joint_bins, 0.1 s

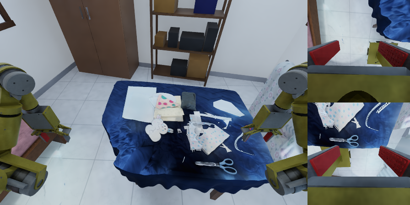R joints -58 83 -108 115 25 -143 -147, 405 -443 250, -3 -2 -100, -3 -100 2, 83. L joints -122 -84 109 -115 -24 144 -33, 407 433 250, -2 2 -100, 1 -100 -2, 83. Torso joints 268. Base. Camera 59 1 831, 71 0 -70, 0 -100 -1

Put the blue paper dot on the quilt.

128 128 128 128 128 128 128 255 128 128 128 128 128 128 128 255 128 132 129 130
